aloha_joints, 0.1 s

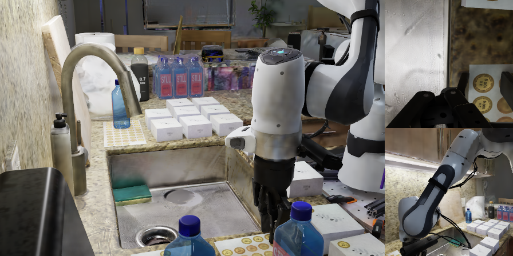R joints 11 12 13 -137 -5 148 37, 454 201 14, -2 0 -100, 16 99 0, 31. Camera 875 772 459, -39 -87 -32, -91 41 0
[0.185, 0.210, 0.219, -2.394, -0.080, 2.582, 0.644, 0.36]

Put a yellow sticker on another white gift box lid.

[0.181, 0.214, 0.220, -2.396, -0.074, 2.592, 0.637, 0.11]
